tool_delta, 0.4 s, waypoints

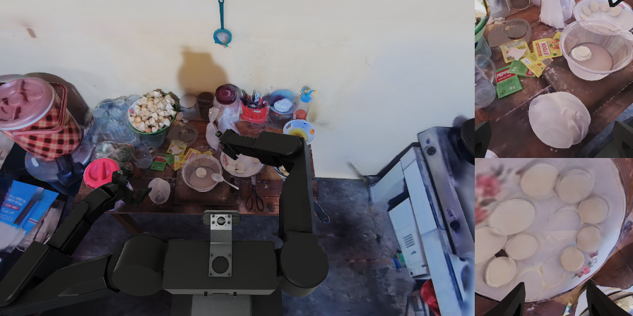R 29 1110 690, 31 93 20, 62 -35 70, 50. L -359 991 474, 49 57 66, 80 0 -60, 99. Camera 1219, 1 86 51, 100 -1 0

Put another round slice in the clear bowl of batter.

R467526592495492499501 L500500500
